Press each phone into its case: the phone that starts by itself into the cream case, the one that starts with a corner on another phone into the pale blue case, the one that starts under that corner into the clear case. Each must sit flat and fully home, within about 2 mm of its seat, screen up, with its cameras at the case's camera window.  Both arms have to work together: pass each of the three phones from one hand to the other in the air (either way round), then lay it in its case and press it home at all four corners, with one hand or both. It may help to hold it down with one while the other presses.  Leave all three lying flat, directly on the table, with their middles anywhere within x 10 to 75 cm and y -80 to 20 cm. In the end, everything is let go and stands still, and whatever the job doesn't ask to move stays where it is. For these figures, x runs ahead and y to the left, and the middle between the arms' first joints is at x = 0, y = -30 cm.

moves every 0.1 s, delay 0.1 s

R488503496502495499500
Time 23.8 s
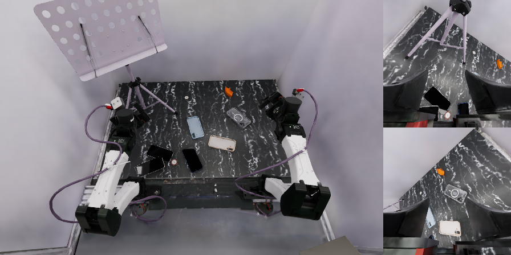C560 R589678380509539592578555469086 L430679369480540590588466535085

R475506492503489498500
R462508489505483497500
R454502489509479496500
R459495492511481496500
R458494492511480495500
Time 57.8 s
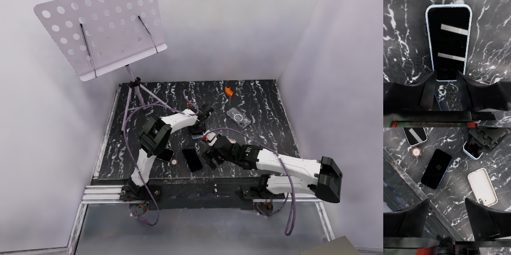C560 R519711330446571545564499577085 L501735377491591539598501520042

L502485500
L501475499
L501466499
L499463504
L496462507
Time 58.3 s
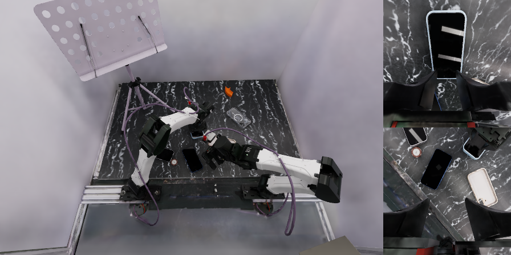C560 R519711330446571545564499577085 L502731378491591540598501520042

L495468509500499500540
L493478509499499501540
L490488507498499502531
L491491507
L494493507
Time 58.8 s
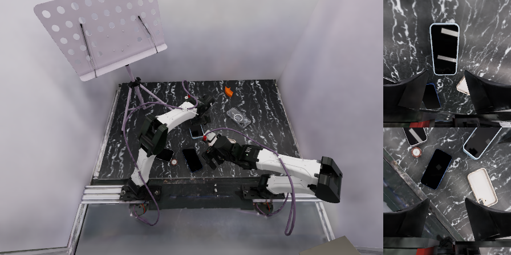C560 R519711330446571545564499577085 L502722381492591541598499522083

L494496507498501502500
L495499505497501502500
L495502502497501502500
L496503501497501502500
L496503500497501502500
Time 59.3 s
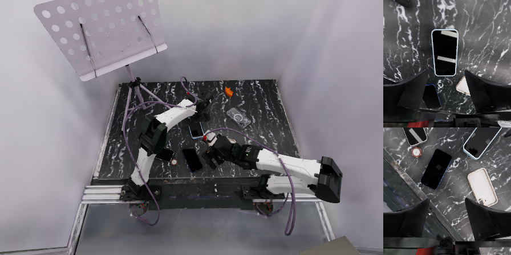C560 R519711330446571545564499577085 L502720384492590542598499522084

L497503499497500502500
L497502499497500502500
L497502500
L497501499
hold
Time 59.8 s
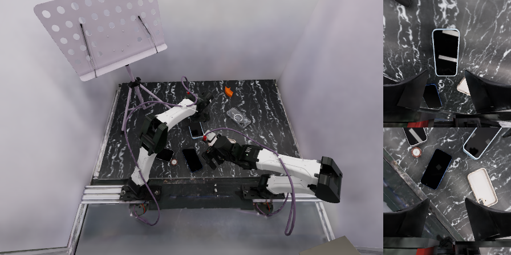C560 R519711330446571545564499577085 L501720384490591540598501522084

hold
hold
L502499501
hold
hold
